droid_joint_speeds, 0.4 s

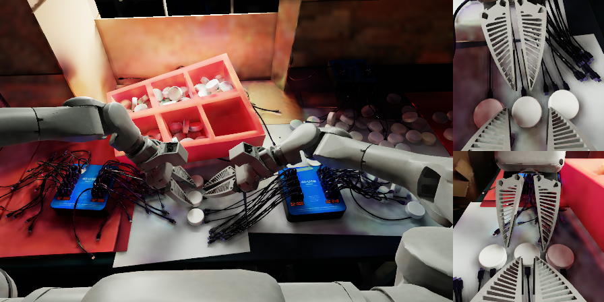R joints -28 -52 -86 -90 41 -2 46, 458 28 45, -4 81 -59, 100 4 -1, 15. L joints -7 56 118 -107 -42 23 -41, 452 82 40, -3 -45 -89, -100 8 -1, 55. Camera -34 -32 801, 65 0 -76, -2 -100 -2

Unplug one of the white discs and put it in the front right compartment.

[0.00, 0.00, 0.00, 0.00, 0.00, 0.00, 0.00, 0.88, -0.08, 0.06, -0.13, -0.50, -0.66, 0.88, 0.67, 0.45]
